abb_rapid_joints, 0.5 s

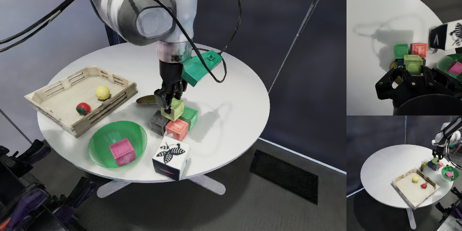R joints -17 34 -3 -109 5 144 -109, 586 -221 88, -1 0 -100, -100 6 1, 49. Camera 242 -436 446, 61 37 -70, 53 -85 1
MoveAbsJ [-17.1,34.3,-3.5,-109.2,4.6,143.8,-109.0], vmax, fine, tool0;
g_MoveTo 48.6;

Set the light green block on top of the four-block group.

MoveAbsJ [-17.0,34.6,-3.4,-109.4,4.4,144.4,-108.7], vmax, fine, tool0;
g_MoveTo 88.2;
